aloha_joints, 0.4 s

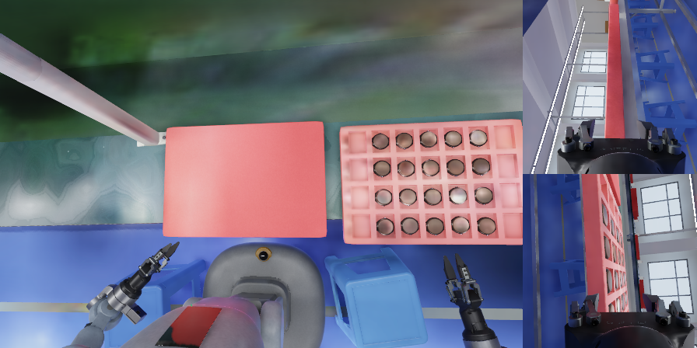R joints 37 -29 -132 78 -41 28 69, 198 -576 61, 96 21 -18, 20 -6 98, 61. L joints 115 -52 -32 -96 88 -24 -58, 208 204 15, 73 -69 0, 0 0 -100, 61. Camera 298 -200 1008, 13 13 -98, 2 -99 -13
[2.014, -0.914, -0.558, -1.675, 1.531, -0.422, -1.006, 0.59, 0.640, -0.513, -2.297, 1.353, -0.712, 0.492, 1.204, 0.59]

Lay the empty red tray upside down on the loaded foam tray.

[2.015, -0.909, -0.555, -1.675, 1.529, -0.420, -1.006, 0.58, 1.232, -0.626, -2.625, 0.937, -1.010, 0.557, 1.435, 0.58]
